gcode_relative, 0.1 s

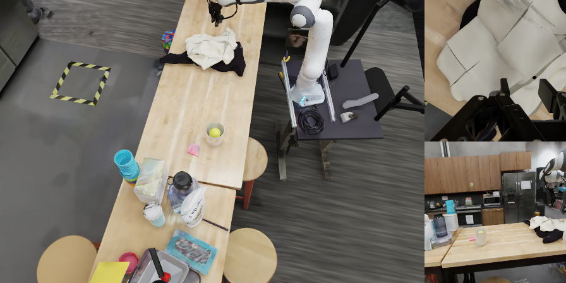R 550 -295 240, 5 3 -100, -46 89 0, 41. Camera 629 1153 1527, -3 -45 -89, -100 3 2

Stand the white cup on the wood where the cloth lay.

G91 G1 X1.4 Y27.7 Z0.2 A0.5 B-0.4 C-0.7 S41.4
